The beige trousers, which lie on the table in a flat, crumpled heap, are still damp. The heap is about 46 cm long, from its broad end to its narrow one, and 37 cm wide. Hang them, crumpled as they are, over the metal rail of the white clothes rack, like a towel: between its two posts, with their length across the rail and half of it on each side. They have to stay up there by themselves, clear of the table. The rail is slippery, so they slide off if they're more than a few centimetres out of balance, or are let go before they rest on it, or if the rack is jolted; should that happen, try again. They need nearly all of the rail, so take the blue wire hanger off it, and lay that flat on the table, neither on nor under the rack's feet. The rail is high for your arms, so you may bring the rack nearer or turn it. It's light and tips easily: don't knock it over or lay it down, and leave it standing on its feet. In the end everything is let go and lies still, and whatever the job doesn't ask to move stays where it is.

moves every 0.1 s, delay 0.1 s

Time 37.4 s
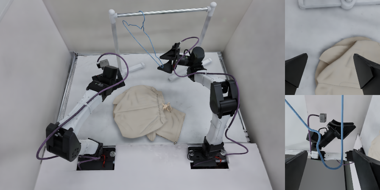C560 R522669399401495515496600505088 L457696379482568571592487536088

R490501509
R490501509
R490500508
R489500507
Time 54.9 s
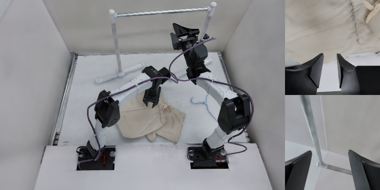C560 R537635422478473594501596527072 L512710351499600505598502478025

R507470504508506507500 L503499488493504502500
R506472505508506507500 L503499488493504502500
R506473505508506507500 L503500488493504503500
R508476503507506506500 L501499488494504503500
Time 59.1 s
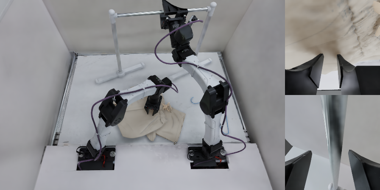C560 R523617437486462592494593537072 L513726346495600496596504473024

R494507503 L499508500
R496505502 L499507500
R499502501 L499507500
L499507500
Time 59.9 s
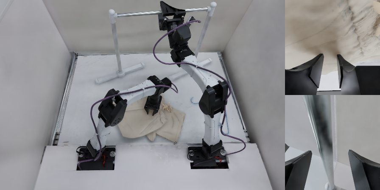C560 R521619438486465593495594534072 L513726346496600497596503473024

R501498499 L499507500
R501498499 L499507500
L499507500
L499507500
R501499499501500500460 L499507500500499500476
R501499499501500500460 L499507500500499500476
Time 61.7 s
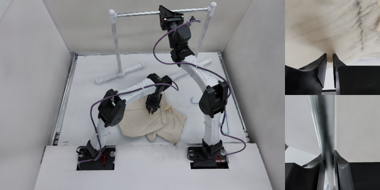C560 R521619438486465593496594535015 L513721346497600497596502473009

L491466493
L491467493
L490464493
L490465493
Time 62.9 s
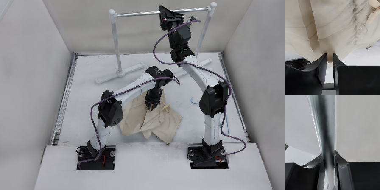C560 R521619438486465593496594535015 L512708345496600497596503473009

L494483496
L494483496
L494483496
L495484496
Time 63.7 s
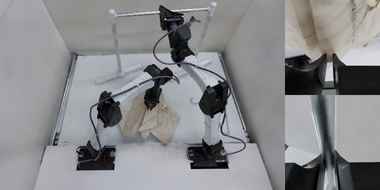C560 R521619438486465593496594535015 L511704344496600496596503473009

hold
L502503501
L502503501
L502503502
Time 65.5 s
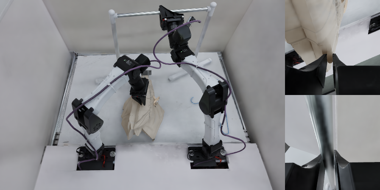C560 R521619438486465593495594535015 L503682341531595494593469483009

L496474490491497482492
L492465492493493480492
L491459490494492478492
L494466491494493481492
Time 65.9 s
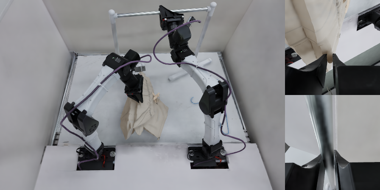C560 R521619438486465593495594535015 L500675341544589493589455490009

L491463494495489481492
L493462495495487480492
L491460499495482479492
L488457501496479478492
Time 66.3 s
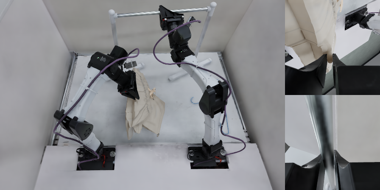C560 R521619438486465593495594535015 L495664341557582500582443499009

L489457503498478478492
L491457505499479478492
L492458509501479479492
L493458511502479479492
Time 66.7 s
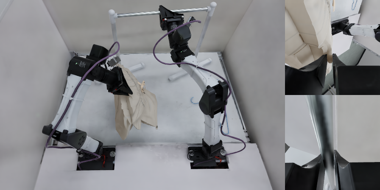C560 R521619438486465593495594535015 L489653341565574516572433518009

L493457513503479479492
L492455513505479479492
L491452514507480478492
L490450514509481478492
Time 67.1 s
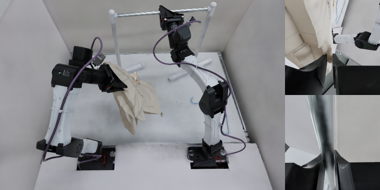C560 R521619438486465593495594535015 L484642343568565535557424531009

L490447513511482478492
L490445513513483478492
L496457512511490483492
L495454513513491483492
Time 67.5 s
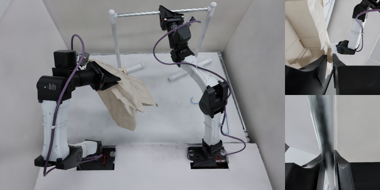C560 R521619438486465593495594535015 L478630345566551555538414534009

L493452514514490483492
L494458515513492485492
L492451512517491486492
L491446510519490486492
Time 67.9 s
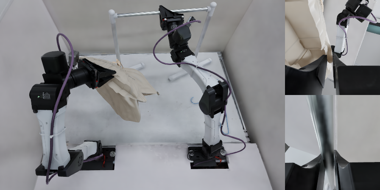C560 R521619438486465593495594535015 L475621346563540566524408532009

L493454511517492488492
R499497500 L490449511519491488492
R500494500 L487445512521489488492
R500494500 L488452514519489490492
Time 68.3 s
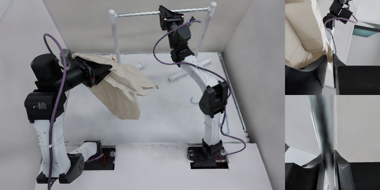C560 R521619438486465593495594535015 L473611345560526575512404524009

R500486500 L486445513522488489492
R500477500 L484440512524486489492
R500467500 L481432512526485488492
R500457499503499501500 L479427511529483488492
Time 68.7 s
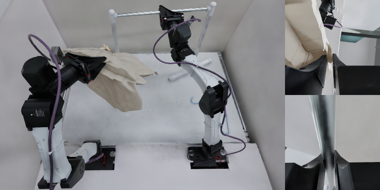C560 R521619439486468594497595532015 L469601346553512584502401513009

R499456492505499502500 L479423509530483489492
R499456485507499503500 L479420505532483489492
R500459482509499504500 L483429502529486491492
R495458476510500505500 L483429501529487491492
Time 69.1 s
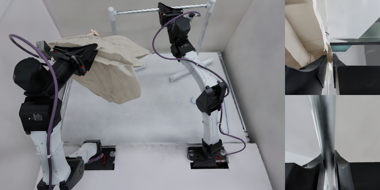C560 R520618442486474596500597526015 L464588348540494591494400496009

R489456469511500505500 L482429502529487492492
R488455469511500505500 L483435501527488493492
R485454462512500505500 L483430497530488493492
R485453458512501504500 L483428496531488492492
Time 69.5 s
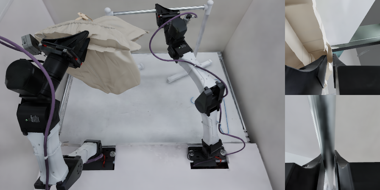C560 R515618439487475596500597525015 L461576347531478592492403479009

R492452460512502504500 L485435497528489493492
R488450453512502504500 L487445495524491495492
R485449449513503504500 L490459495519493496492
R492448453513503504500 L492470497515495498492
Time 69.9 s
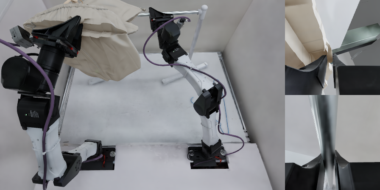C560 R509619434488476596501597524015 L459566348524465591489406467009

R489448451513503505500 L494471493514497498492
R488450450513503505500 L495472492514497499492
R496450456513503505500 L496473492514498499492
R493450453512503505500 L496473492513498499492
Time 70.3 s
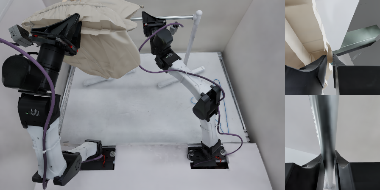C560 R500618424490475596503597525015 L458565349522463590489407465009

R491451451512503505500 L497476492512498499492
R491453451512504505500 L498480493510499499492
R490455450511503505500 L498485493508499499492
R494458457511502505500 L498489494506500500492
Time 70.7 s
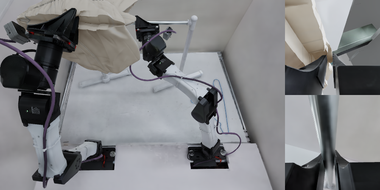C560 R492617415493473596504596527015 L457561349520457588490410458009

R500461464510502505500 L500494496503500500492
R507469472510501505500 L500498498
R511476478509501505500
R512482480509500505500 L501502500
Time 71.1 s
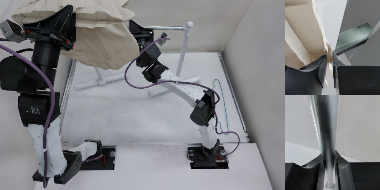C560 R488618409496471596505596529015 L457558347519453586490412454009

R509482482509499504500 L502502501
R507485484507498503500 L502502501
R504489488505498502500 L501502501
R502490490504498502500 L501503502
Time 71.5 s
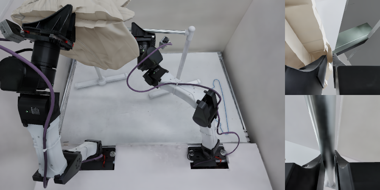C560 R490619406498467594502594533015 L457558347519452586490412453009

R501494492503498501500 L501504503
R501497493503498501500 L501504503
R500498494502498500500 L501504503
R500501496 L501503502
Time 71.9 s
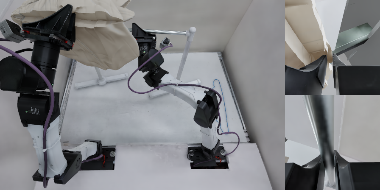C560 R491618405498464593501593536015 L457558347519453586490412454009

R499505497
R499506498
R498506499
R497506501
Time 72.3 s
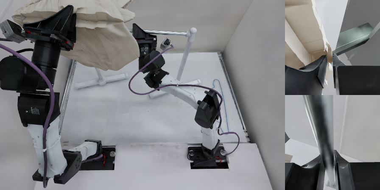C560 R491618404497462593500593538015 L457558347520454586490411455009

R497506501
R497506501
R497506501
R497506501
R497506501
R497506501
R497506501
R497506502
R497506502
R497506502
R497505502
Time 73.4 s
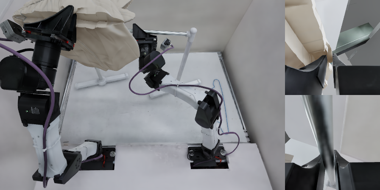C560 R491618403497463593500593537015 L457559348520454587490411455009

R498506502
R498506502
R498505502
R498505502499500499540
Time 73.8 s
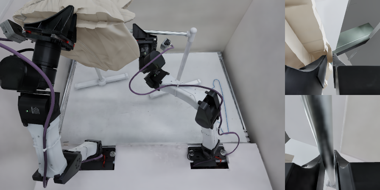C560 R491618403497463593500593537015 L457559348520454587490411455009

R498505502499500499540
R499502501500500499529
R500494499
R501492498
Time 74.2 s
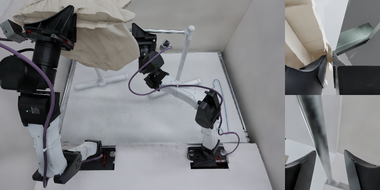C560 R491621404497466594501594534055 L457559348520454587490411455009

R501492498
R501492498
R501498484
R501504471
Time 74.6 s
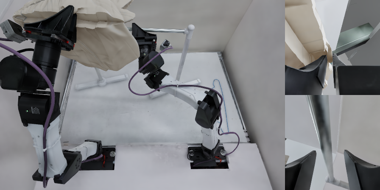C560 R491621404497466594501594534055 L457559348520454587490411455009

R501509464
R508506457
R519496454503502504500
R524491462504503505500
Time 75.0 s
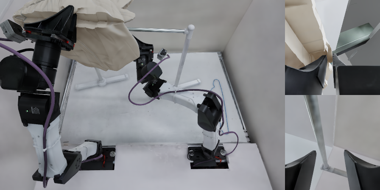C560 R488629395493467594504594533055 L457559348520454587490411455009

R533490466502502505500
R540493470499500504500
R539499476497500502500
R543496479496499503500
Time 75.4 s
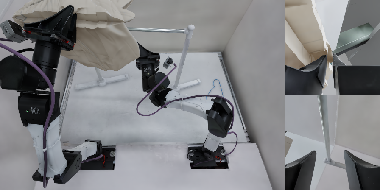C560 R496630385493466594503594534055 L457559348520454587490411455009

R542499483494498503500 L501500500
R543510487492497500500
R531511492493497499500
R532511495493497498500 L506501504
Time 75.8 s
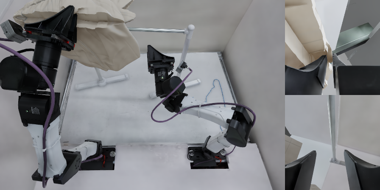C560 R509627378493469595499595531055 L457559347520454586490411455009

R530514494492495497500 L512503507501498500492
R534520492491494496500 L517505510
R528515493493495497500 L511505511500496500492
R528513491493494498500 L511504515501492500492
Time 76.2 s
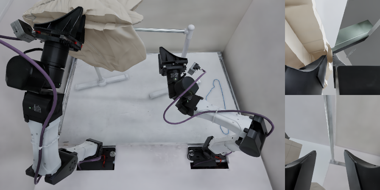C560 R519628377492474596499596526055 L462560348523453585488411455009

R527518492491494497500 L517503517502491500492
R532525492489493495500 L527506522502492500492
R526520494491495496500 L521506520501493501492
R526519492491494497500 L520506524500491501492
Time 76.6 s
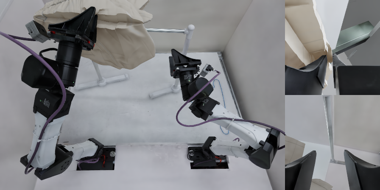C560 R533628373490478597499598522055 L470562352520453586489412454009

R525522492490493497500 L522506522501491501492
R531528492488493496500 L529506521502492500492
R525523494490494497500 L526506517502495501492
R523521491490493498500 L527507520501495501492
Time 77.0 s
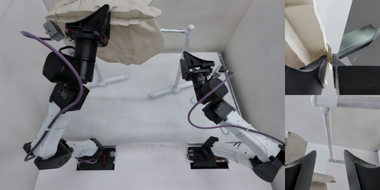C560 R545629371487483598499599517055 L478564358514453587492412453009

R523524492489492497500 L528507520501495501492
R530525491488492497500 L534507519502495501492
R523524494490494498500 L531507515501497502492
R520520489490492499500 L533511518500497503492
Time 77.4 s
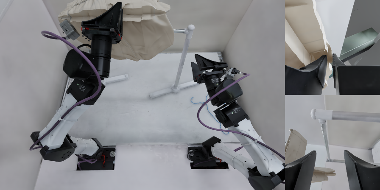C560 R557631369486489598501599511055 L486566364508452587494412452009

R520519488490490499500 L534511519500497503492
R530521489488491499500 L538510519501497503492
R522516490491492500500 L533508515501498503492
R516510485492488502500 L522504509501500503492
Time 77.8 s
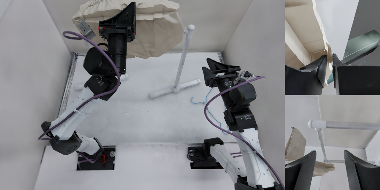C560 R570635366486496599503600504055 L495570371504453588497412453009

R515505483493486502500 L508496500502501502492
R526503483493489502500 L498489493503502501492
R517499484495490501500 L498488492504502501492
R506500485496486501500 L499490493503503502492
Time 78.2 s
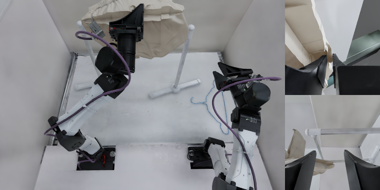C560 R582637363485503599502600497055 L499573374503454588498411454009

R503502488496486501500 L500491493503503502492
R510503491496490500500 L501492494502503502492
R510502492497492500500 L502493495502503502492
R505500493498492500500 L503496496501503503492
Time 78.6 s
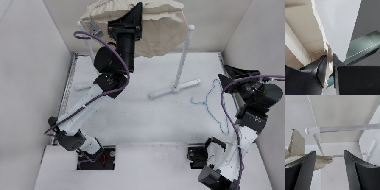C560 R586638361478507597501600493055 L498571373503452588497412452009

R503499493498493499500 L505500498501503503492
R504498494499495499500 L505503500500502503492
R506498495499496499500 L503503500
R507500496499497499500 L502503501
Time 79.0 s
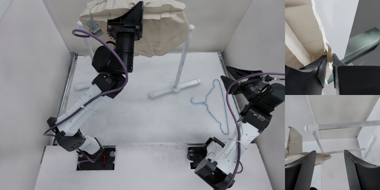C560 R588638359473508596502600492055 L499570372506451587498413451009

R508500497498497500500 L500502501
R505499498 L499502501
R502499498
L500502501
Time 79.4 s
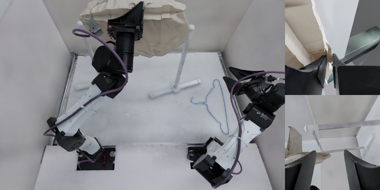C560 R590638359472509595502600491055 L499570371507451587498413451009

L500502501
R501498499 L501503502
R502498500 L501503502
R502498500 L501502502
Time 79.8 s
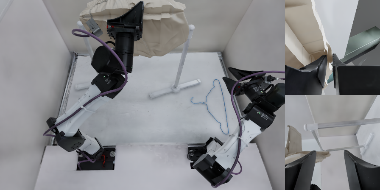C560 R590639358470510595502600490055 L499570371507451587498413451009

hold
hold
hold
hold
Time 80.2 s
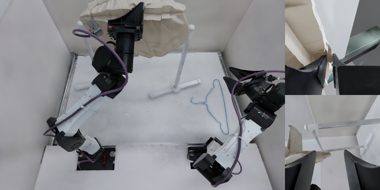C560 R591638358470510595502600490055 L499570371507451587499413451009

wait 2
L498509513496499501492
L497518525492499502492
L497527535489499503492
L499534542487500504492
L505536542486502505492
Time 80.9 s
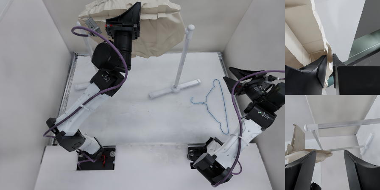C560 R591638358470510595502599490055 L496574377504456590501410456009

L510538543485504505492
L511536539485505505492
L509532534485505503492
L507526526486504501492
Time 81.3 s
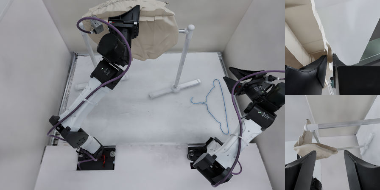C560 R591638358470510595502599490055 L495585390505469595506405469009

L505521521486503500492
L504519518486502499492
L502520518485501499492
L501521518485500500492
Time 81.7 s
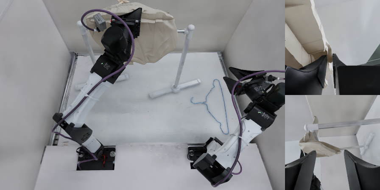C560 R591638358470510595502599490055 L497590396508482598506402481009

L500522517486500500492
L500520515488500500492
L499516511491499500492
L499512510493499499492
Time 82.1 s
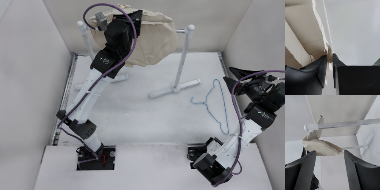C560 R591638358470510595502599490055 L497595400510493599507400493009

L498510510493498499492
L498510511493498499492
L498512512492498500492
L498514512493498500492
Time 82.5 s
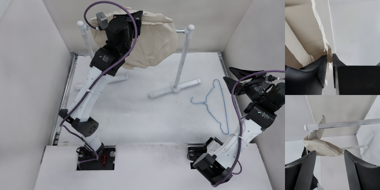C560 R591638358470510595502599490055 L497597401510498599506400498009

L498514511494498501492
L498513510495497501492
L498512509496497501492
L498511509497497501492
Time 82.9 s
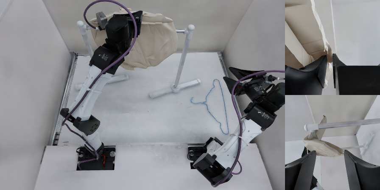C560 R591638358470510595502599490055 L497597401511501599505400500009

L498511509497497501492
L498511509497497501492
L499511509497497501492
L499510508497497502492
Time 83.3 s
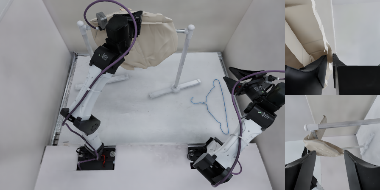C560 R591638358470510595502599490055 L497597402510501599504400501009

L499510507497498502492
L500509505497498503492
L499509503497499503492
L499509502497499503492
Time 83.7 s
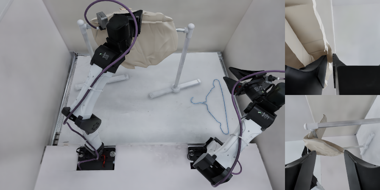C560 R591638358470510595502599490055 L497597403510501600503400501009

L499509502498499503492
L499509502498499503492
L500509502498499503492
L500509502498499503492
L499508502498499503492
L500508501498499503492
